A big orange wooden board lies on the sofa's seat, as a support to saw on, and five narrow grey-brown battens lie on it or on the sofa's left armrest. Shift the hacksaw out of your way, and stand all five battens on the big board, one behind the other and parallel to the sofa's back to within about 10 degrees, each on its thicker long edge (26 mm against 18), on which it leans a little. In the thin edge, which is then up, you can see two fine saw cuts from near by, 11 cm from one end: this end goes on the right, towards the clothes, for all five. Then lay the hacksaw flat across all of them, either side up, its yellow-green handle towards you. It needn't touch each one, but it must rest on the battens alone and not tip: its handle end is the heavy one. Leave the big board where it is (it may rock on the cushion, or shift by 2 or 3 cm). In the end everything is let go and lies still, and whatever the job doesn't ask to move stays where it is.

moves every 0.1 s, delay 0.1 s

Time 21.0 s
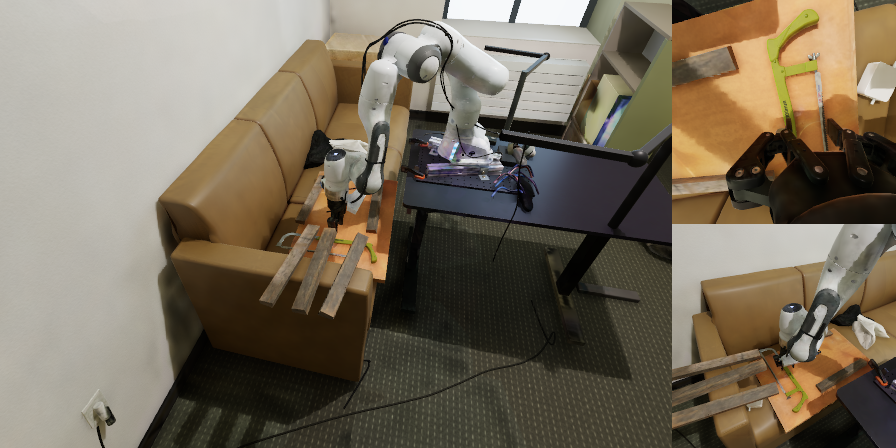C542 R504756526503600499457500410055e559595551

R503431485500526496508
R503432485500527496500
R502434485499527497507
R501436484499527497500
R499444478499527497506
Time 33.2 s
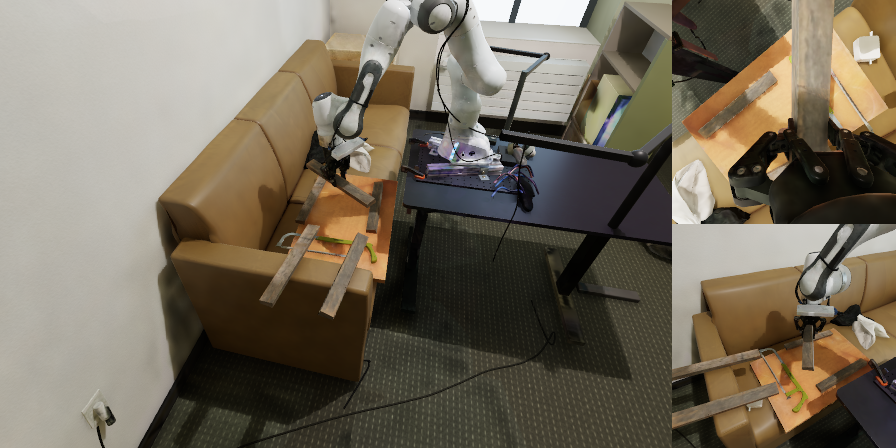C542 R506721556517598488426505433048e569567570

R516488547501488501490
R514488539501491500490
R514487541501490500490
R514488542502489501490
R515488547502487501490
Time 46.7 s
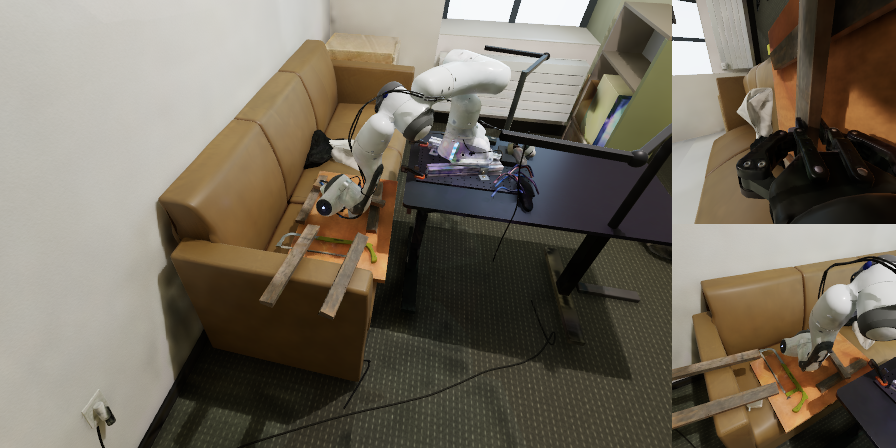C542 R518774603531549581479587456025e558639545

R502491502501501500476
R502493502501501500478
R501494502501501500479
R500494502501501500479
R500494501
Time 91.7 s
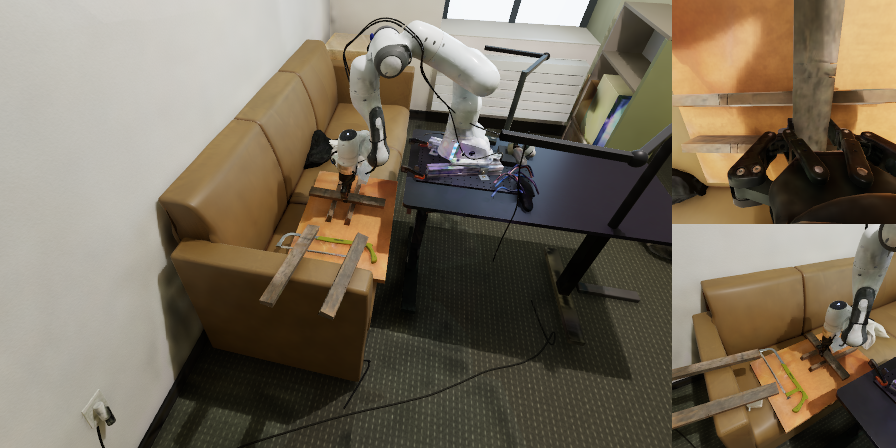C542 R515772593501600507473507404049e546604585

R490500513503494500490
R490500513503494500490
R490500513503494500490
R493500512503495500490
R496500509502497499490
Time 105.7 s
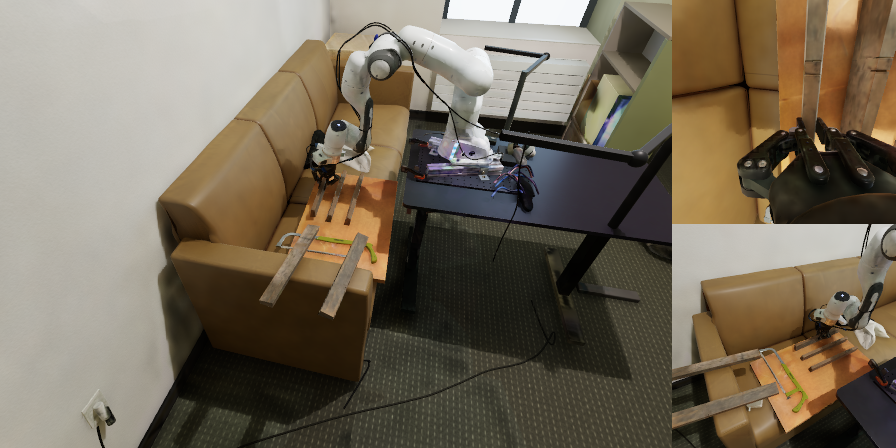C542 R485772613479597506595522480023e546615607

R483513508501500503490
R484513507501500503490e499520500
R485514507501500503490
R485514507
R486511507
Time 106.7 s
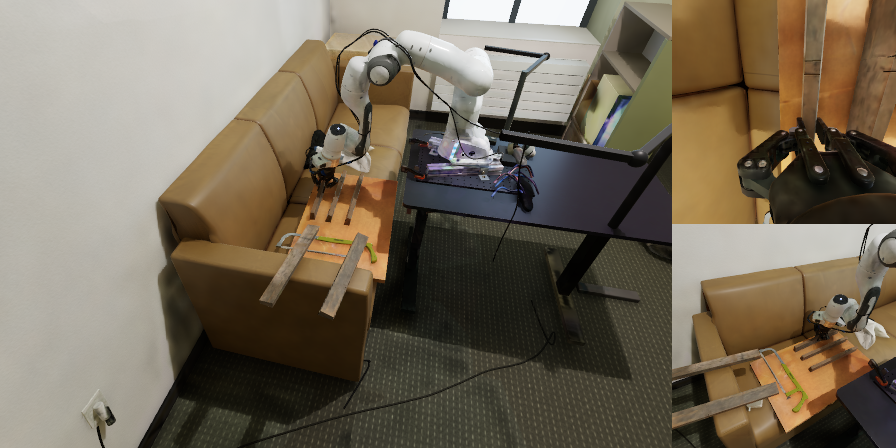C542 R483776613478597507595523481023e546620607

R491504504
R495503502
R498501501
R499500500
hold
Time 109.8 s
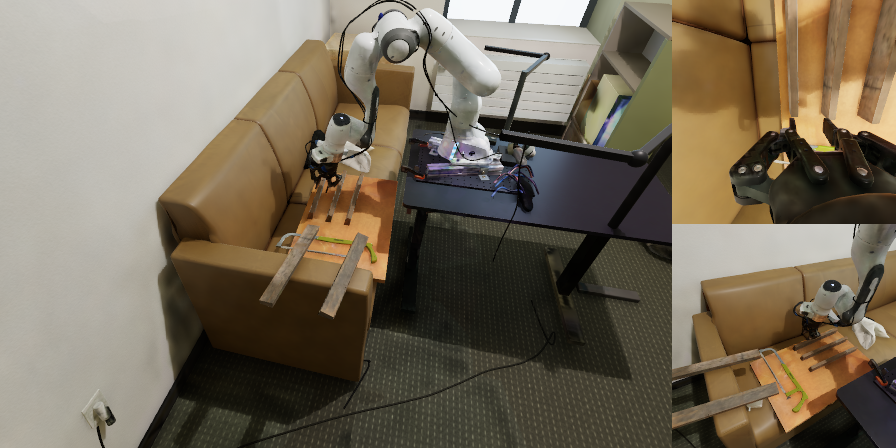C542 R486747577477597504594523477048e551591583

R523478475502501495500
R523477474502501495500
R524476472502501495500
R524474467502501495500
R523477477503500496500
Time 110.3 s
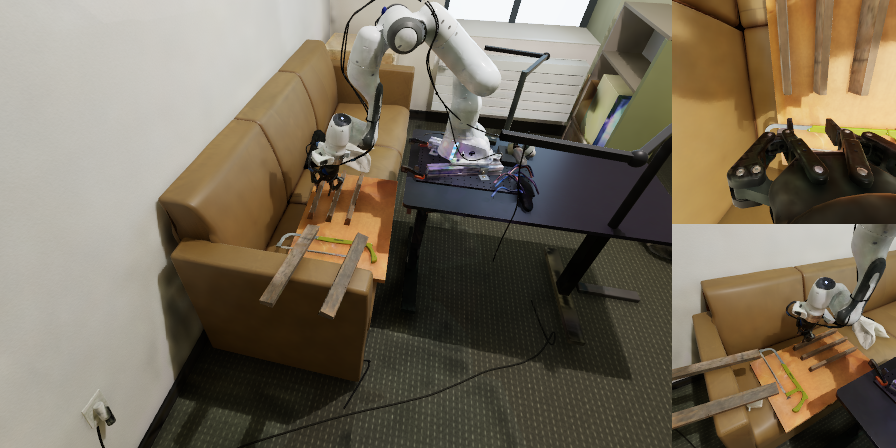C542 R488741565479598503594521475051e553585581

R523476476503500496507
R523475475503500496507
R524474469503501495506
R522478477503500496500
R522477476503500496500
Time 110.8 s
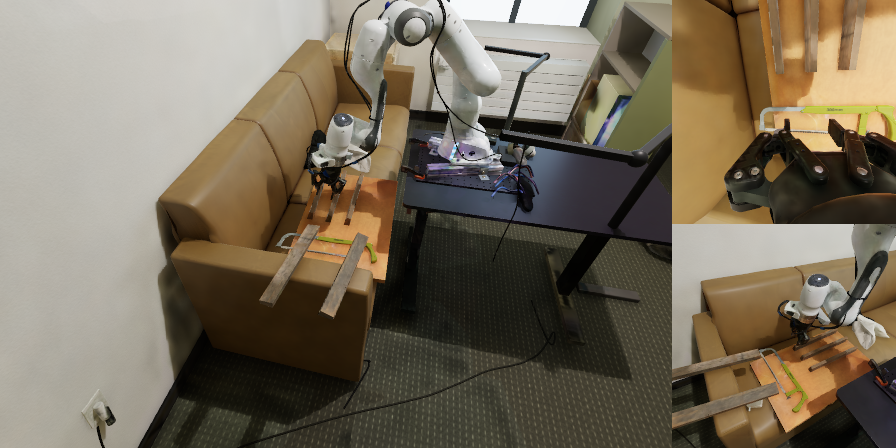C542 R490735551481598503594519473058e556580579

R522476475503500496500
R523474470504500495500
R521478478504499496500
R521477477504499496508
R520476476504499496508
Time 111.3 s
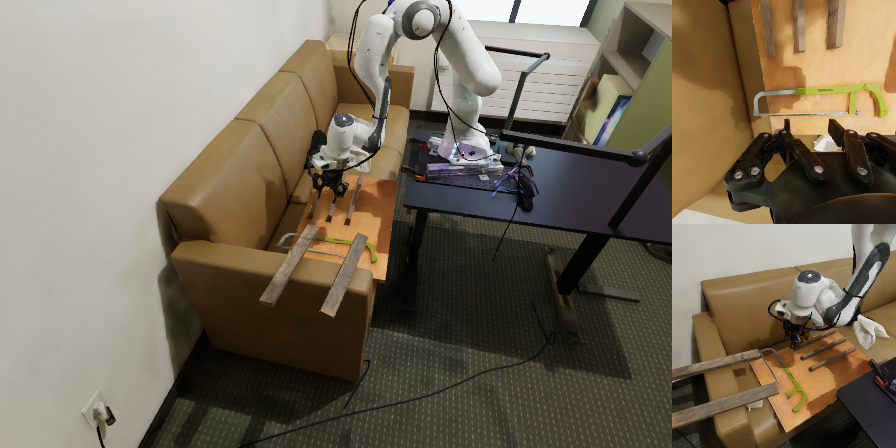C542 R492728536483599502594517470059e560576576

R521474471504499496506
R518478479504498497500
R516479477504498497500
R515480475504499497500
R515479469504499497500
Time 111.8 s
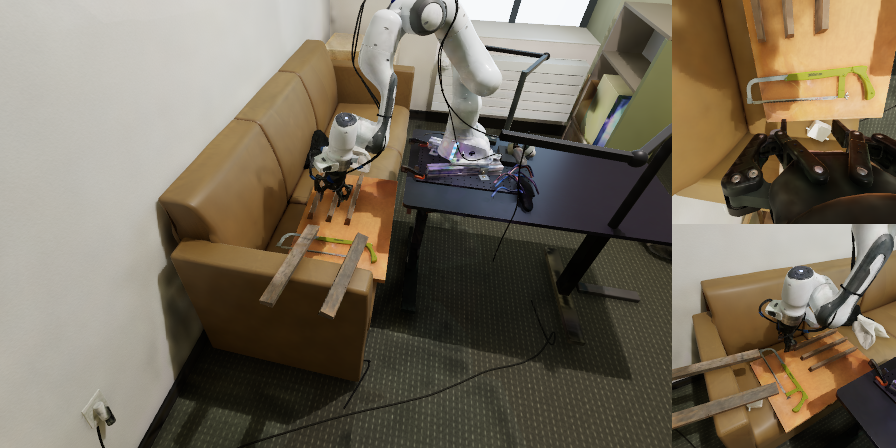C542 R495723525485599501594514469067e562573573

R514483477504499497500
R514484475504499497500
R514486473504499497500
R514486467504500497500e509496483
R512489475504500498500e508497486
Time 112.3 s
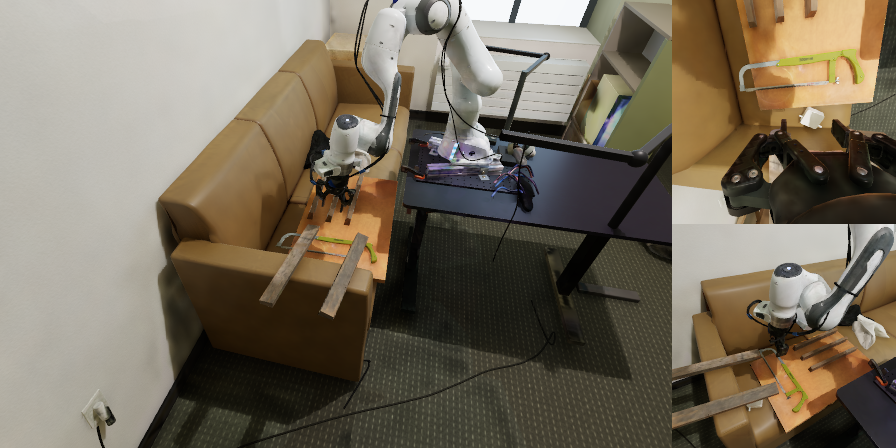C542 R498718512487599501594512469067e564572570

R513492472504500498500
R512494471504500498500
R512496466503500497500
R510498473503500497500
R511499471503500497500
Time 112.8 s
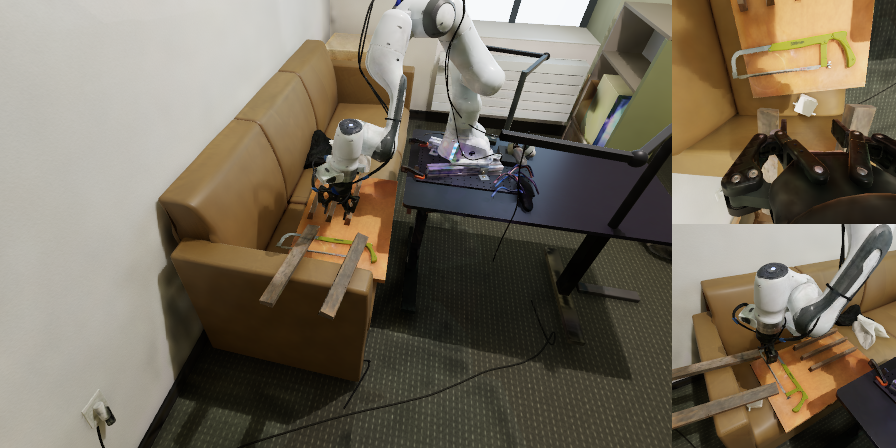C542 R501714496488599501594511468067e565573563

R511499468503501496500
R511498462503501496500
R510498471503500497500
R510498469503500497500
R510499467503501497500
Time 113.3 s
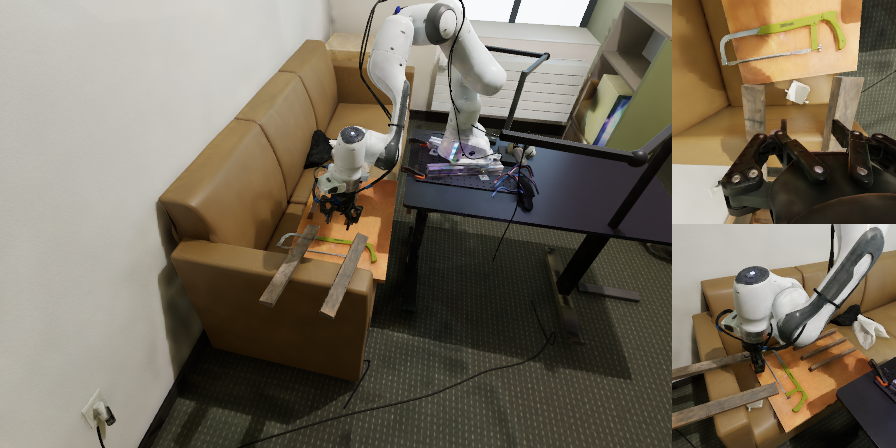C542 R503714482490600501594510467067e565577557

R510498462503501497500
R509498471503501497500
R509498469503500497500
R509498467502501497500
R509498462502501496500
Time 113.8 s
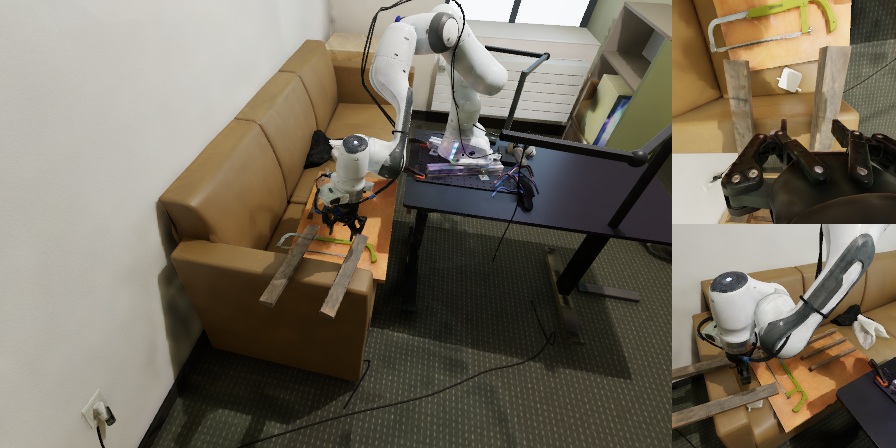C542 R505713469492600500594508466067e565582551

R508499471503501497500
R508503470503501497500e502521480
R507506470503501497500
R506507474503500497500
R503513480503500498500
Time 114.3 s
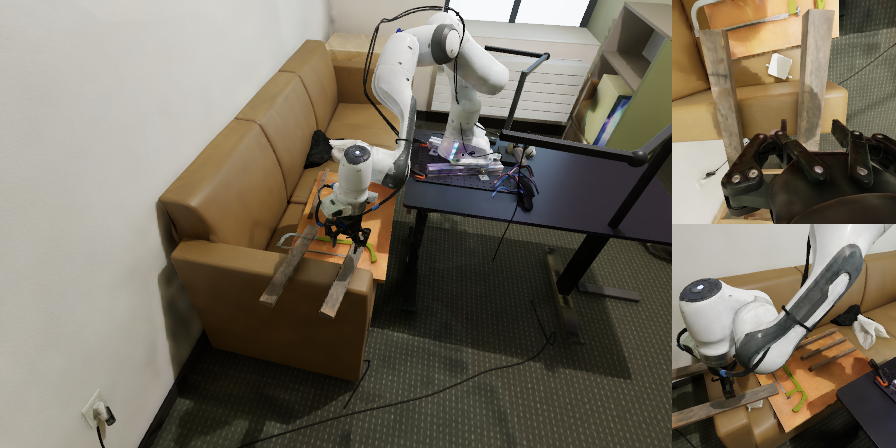C542 R508713454494600499593505465067e566589544

R501517488503500498500
R500518494504500499500
R499516498504501499500
R499513501504500499500
R499510504504500499500
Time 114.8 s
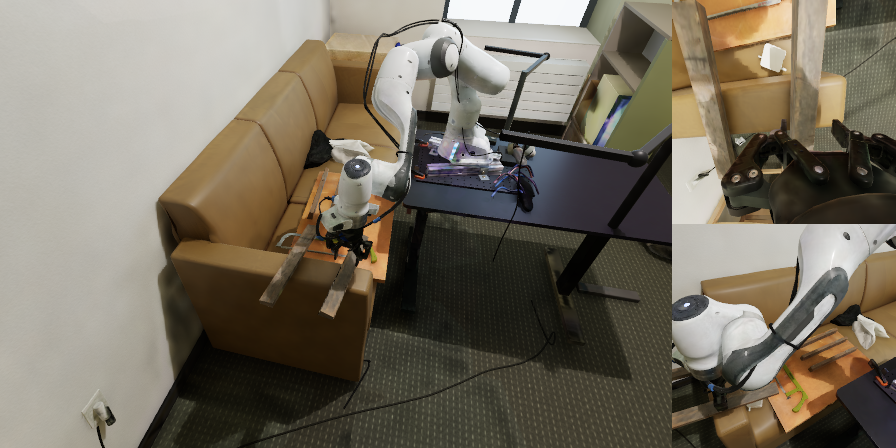C542 R509719448495600499593504465067e566596539

R499508506504500499500
R499508507504500500500
R500508508504500500500
R500507507504499500500
R500504507504499500500
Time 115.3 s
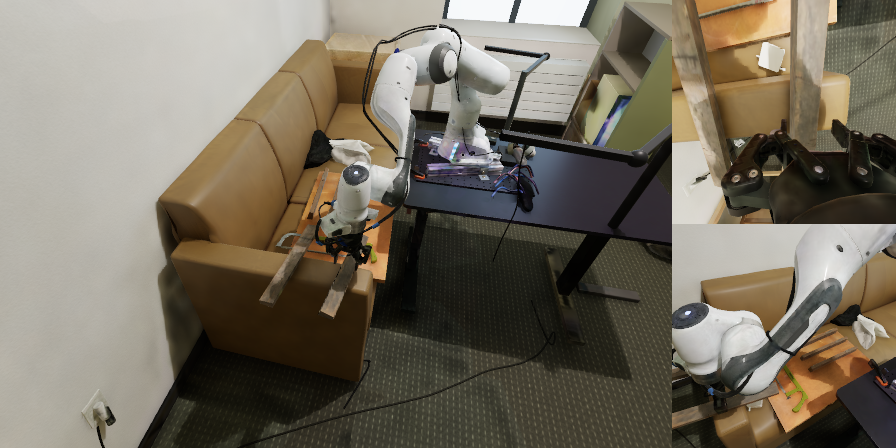C542 R509723447496600499593503464067e565600538

R499501506503499500500
R499499507503499500500
R499498507503499500500
R499498507503499500500
R500498507503499500500
R500498507503499500500
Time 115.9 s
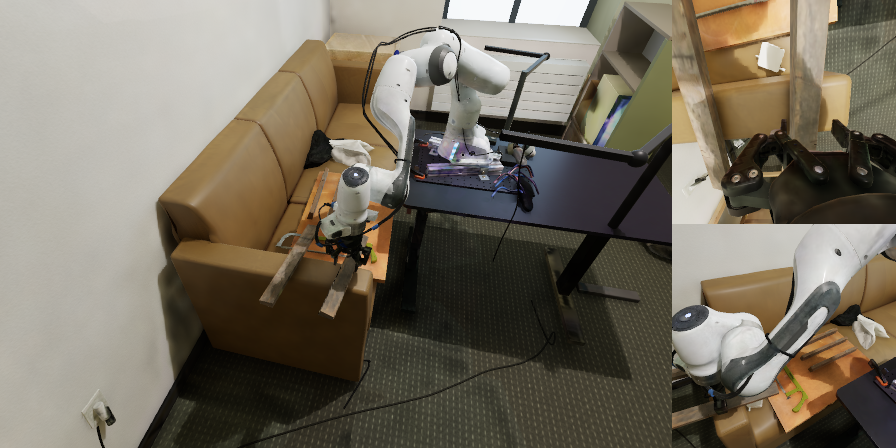C542 R509724447496600499593503464067e565601538

R500498506503499500500
R500498504
R499498503
R500498501
hold
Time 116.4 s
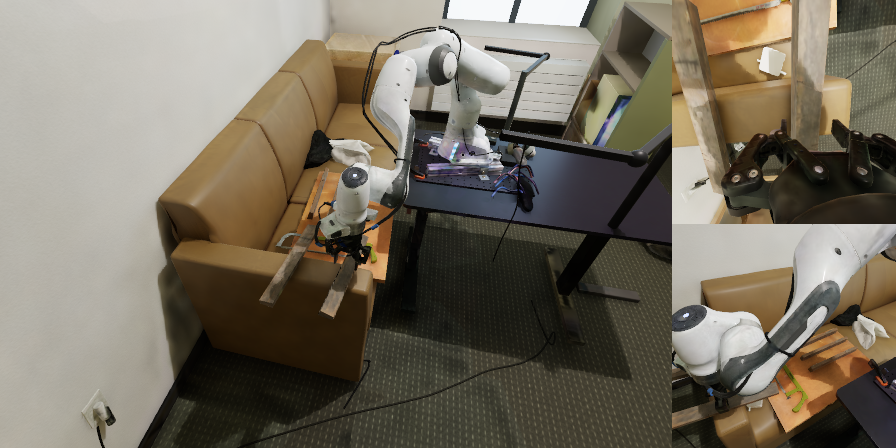C542 R509724449497600502593504464067e565601538

hold
hold
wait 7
R501509502
R502516502500501500500
R502522502
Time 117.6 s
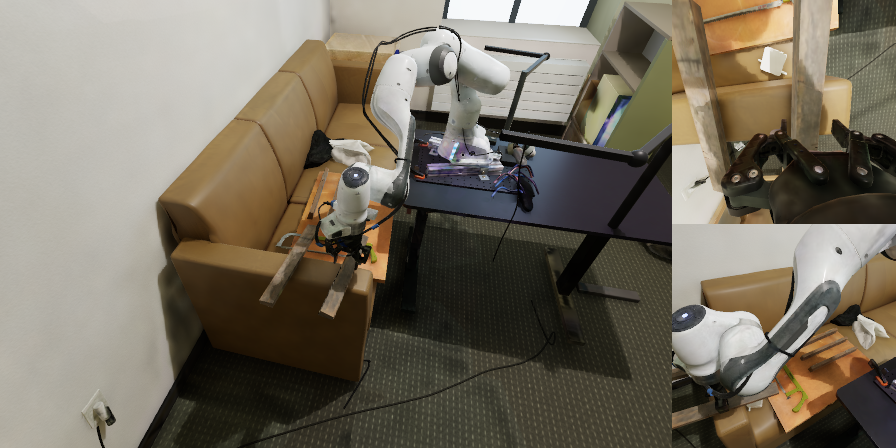C542 R509723449496600502594504465067e565600538

R501522501
R500522499
R498520497
R497518495498502502500
R496517493497502502500
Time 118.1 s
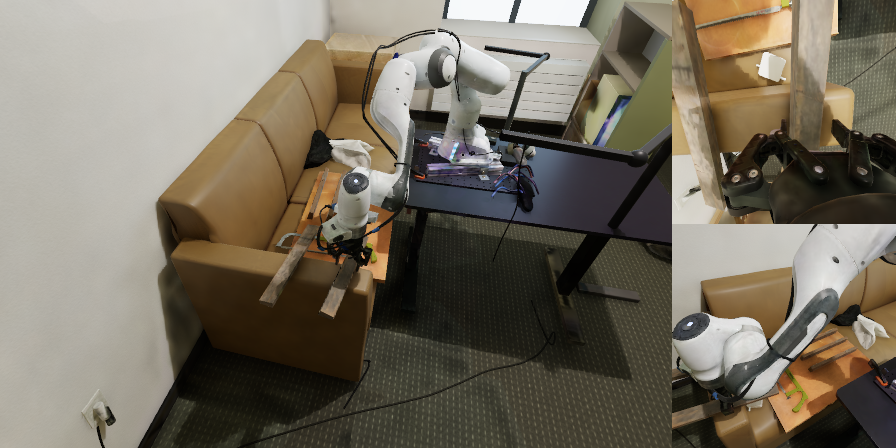C542 R510729451497600505594504465067e565603537

R495517492497502502500
R495518492497502502500
R494515492497502502500
R494514491496502502500
R494512491496502502500
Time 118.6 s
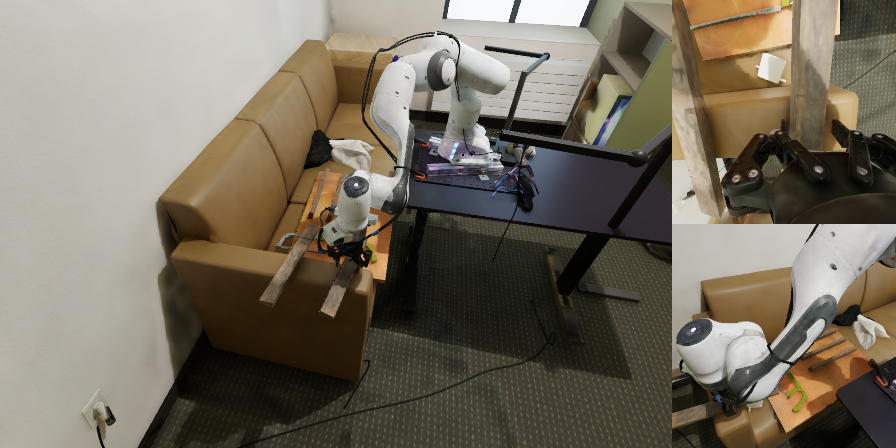C542 R511732452497600505594504466067e565604537

R495511491497502502500
R495510491497502501500
R495509491497502501500
R495509491497502501500
R496508492497502501467
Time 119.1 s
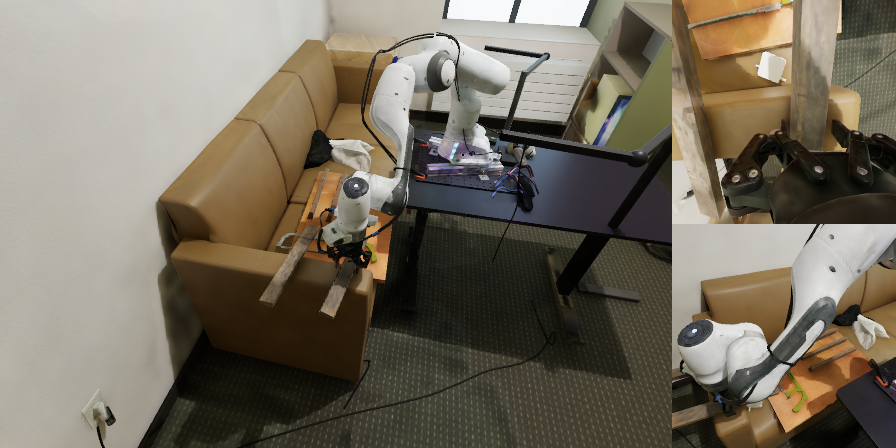C542 R510732452497600505594504466067e565605537

R497508492497502501467
R498506495498502501469
R498503497499501501479
R500502498499501501485
R500502498499501501485
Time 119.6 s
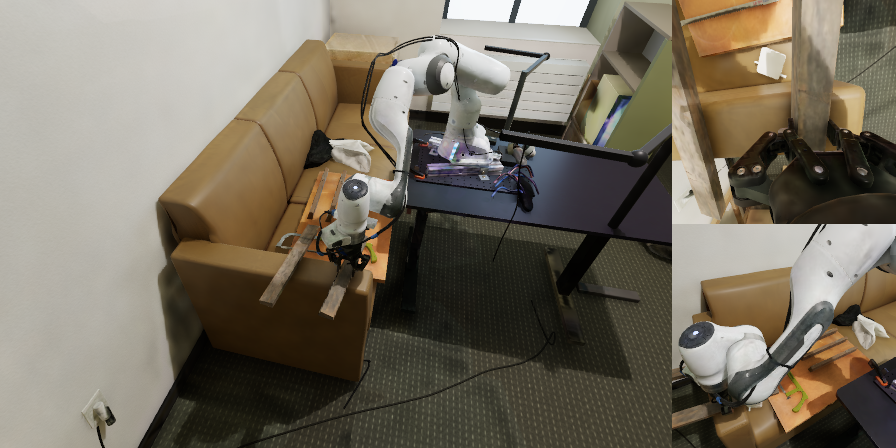C542 R509734450496600503593504464048e564607536

R500502498499501500485
R500502498
R500502498
R500502498
R500502498
R500502498
R500502498
R500502498
R500502498
R500502498
R500502498
R500502498
R500502498
R500502498
R500502498
R500502498
R500496498
R500490498
R500480498
R500470498
R500459505500501500490
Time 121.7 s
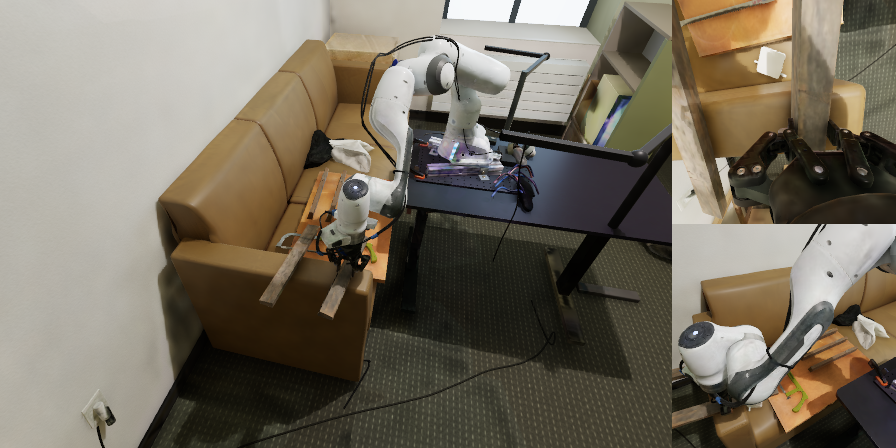C542 R509734450496600502593505463048e564606536

R501449513501503500490
R503449529501506499490
R506454545502509498490
R509463547502508497490
R511472553501510497490
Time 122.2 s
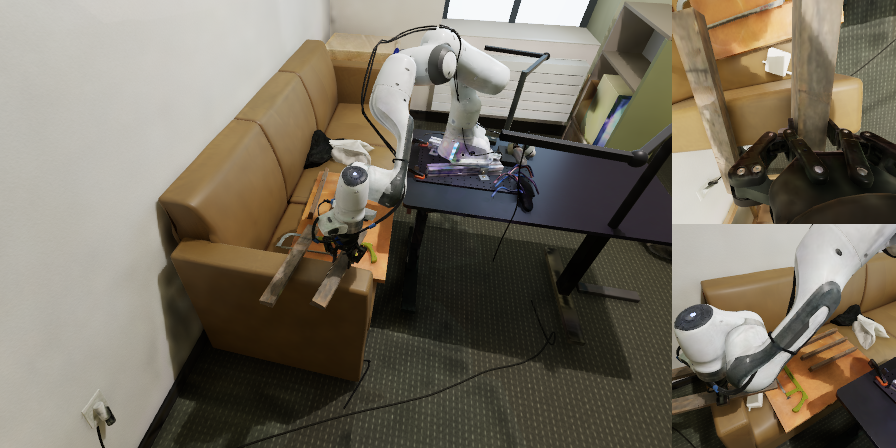C542 R505724453493600501590507458048e565599539

R512479556501511497490
R513482560501513497490
R513483549501510497490
R512482550501510498490
R511481551500511498490
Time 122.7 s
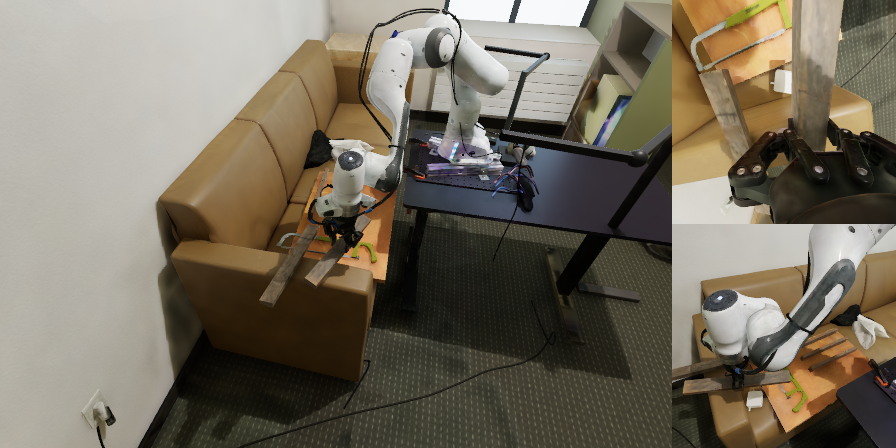C542 R505722467494600502585506447048e563590546

R511481557500513498490
R511480547501510498490e513462519
R511480549501510498490e515462519
R512480550501511499490
R512481555501512499490
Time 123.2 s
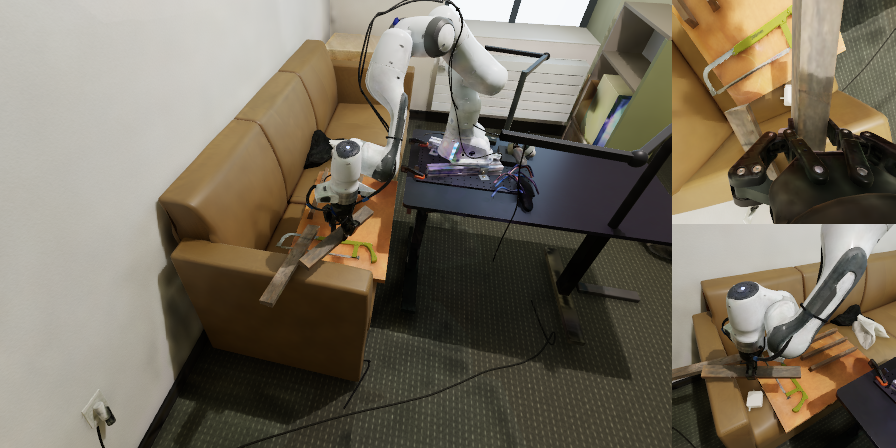C542 R504722482495600502576505436048e564583552

R512482545501510499490
R512482548500510498490
R511482549500511498490
R511482555500513498490
R511482545500510499490
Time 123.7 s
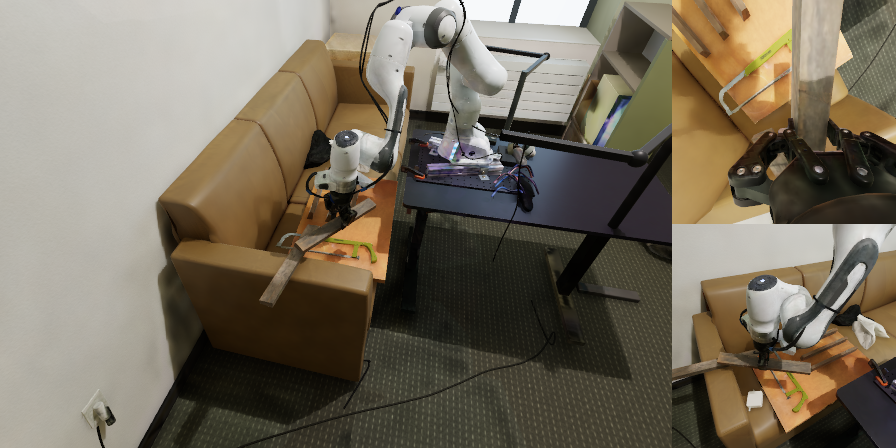C542 R503722495495600503568506427048e565577556

R512482546500510499490
R513482547500511499490
R513483552500513499490
R513483542500510498490
R513483544500511498490
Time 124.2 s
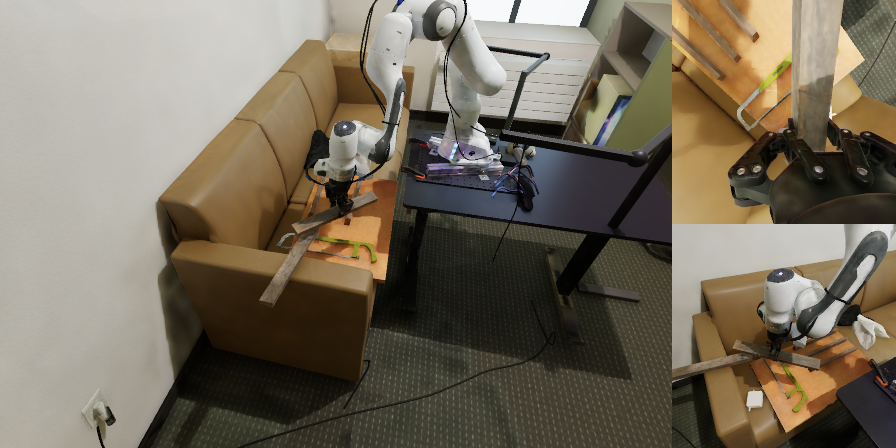C542 R502722512495600504556506418048e566573562

R513484546500512498490
R512484552500513499490
R513484542500510499490
R515484543500510499490
R516485544500511499490
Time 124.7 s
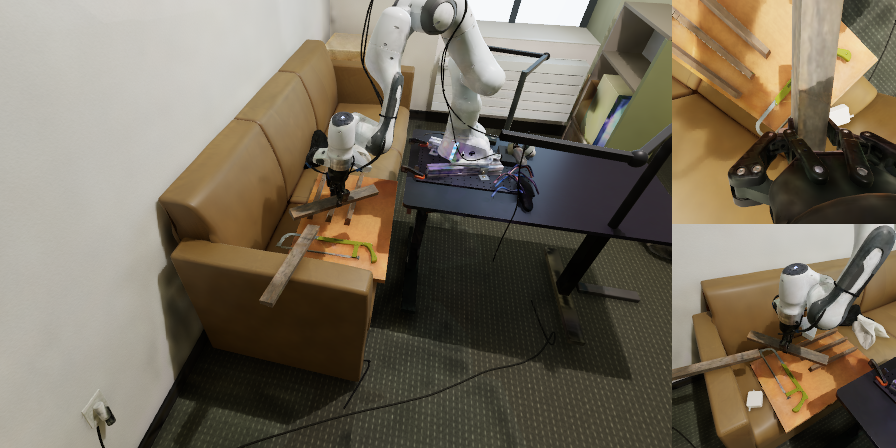C542 R502721525495600504546506411048e567570567

R517485549500513499490
R516485540500510499490
R517485542500511498490
R518486543500512498490
R519487548500513499490
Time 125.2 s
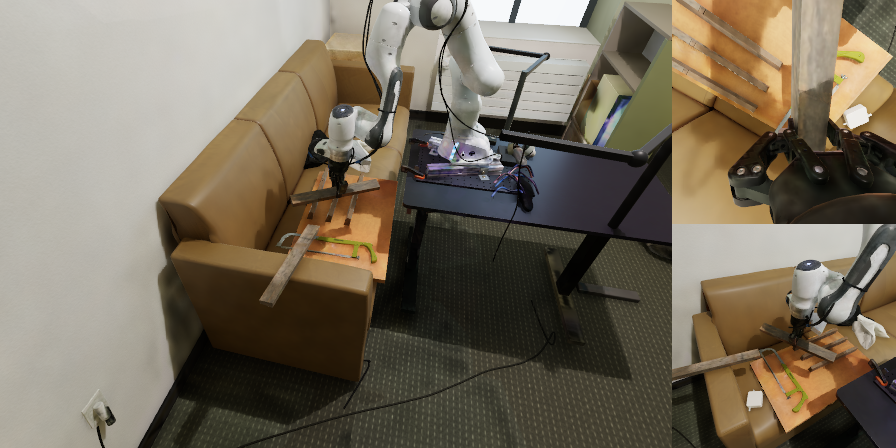C542 R503722540496600505533506406048e568567571

R518487538500510499490
R519487540500510499490
R519486542499511499490
R520487547499513499490
R519486538499510499490
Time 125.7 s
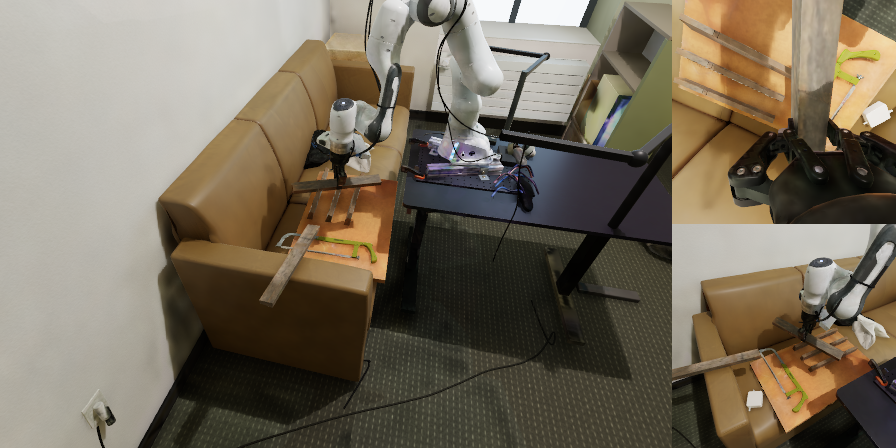C542 R504722555496600506520506402048e569565576

R519487539500511499490
R519487540500512499490
R520488545499513499490
R519487535499510499490
R519488537499510499490
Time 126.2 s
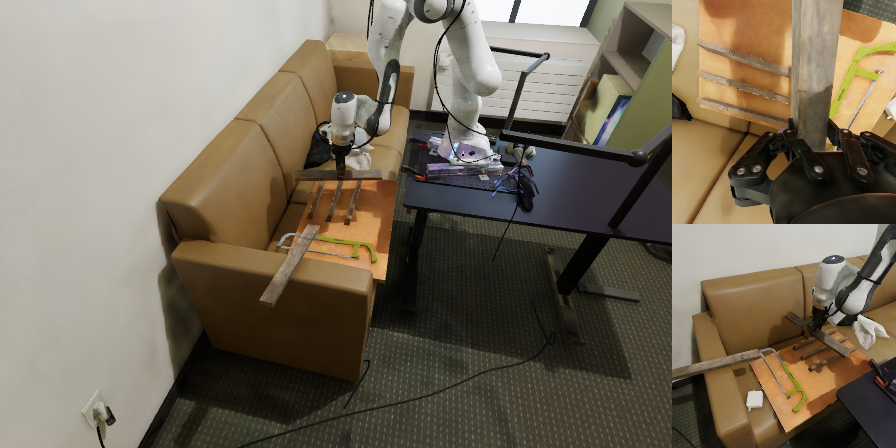C542 R506722568497600507507507400048e569564580

R519488539499511499490
R519488544499513499490
R518488534499510499490
R519490535499510499490
R519493536499511499490
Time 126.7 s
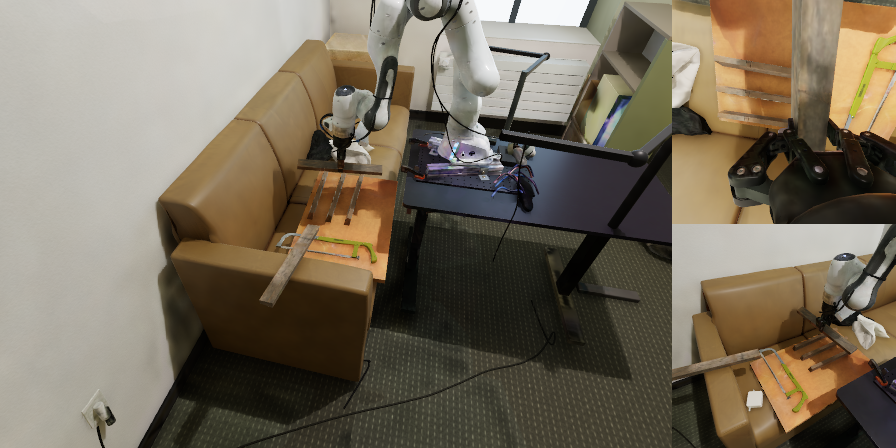C542 R507723585497600507492507401048e570563586

R519494535499511499490
R518503533499510499490
R517513529499509499490
R516527518499507498490
R514538509498505498490
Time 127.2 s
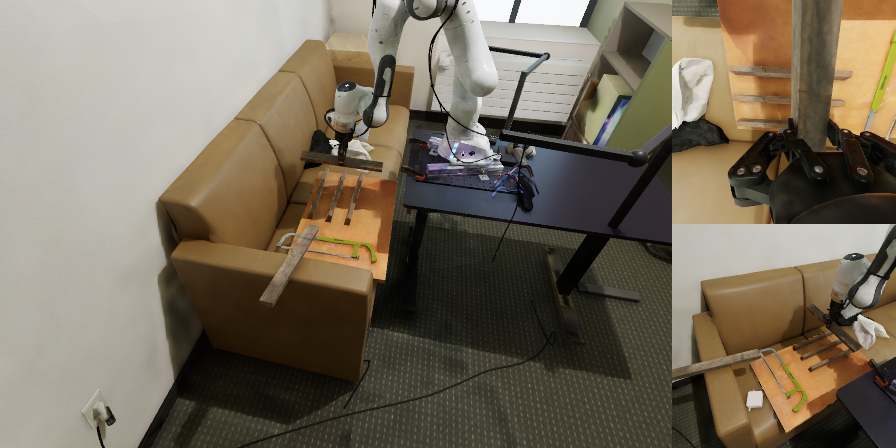C542 R510725598497600508481507402048e568564590

R511531502498503498490
R506535500e478526496
R504537500e477530494
R503528500
R504532500
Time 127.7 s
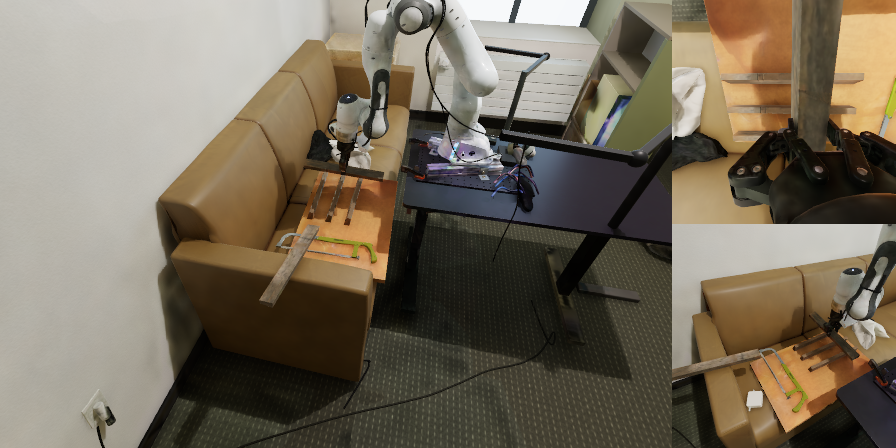C542 R512739599498600506477506403048e560574590

R504536501
R504527502
R504532502
R503536502
R503528501
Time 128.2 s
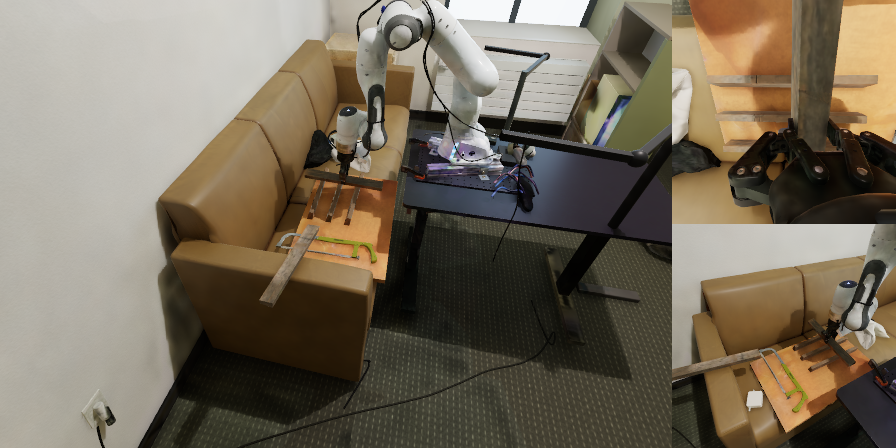C542 R512752599498600506477506403048e553585588

R503529501
R503528501
R503526501
R504523500
R504519500
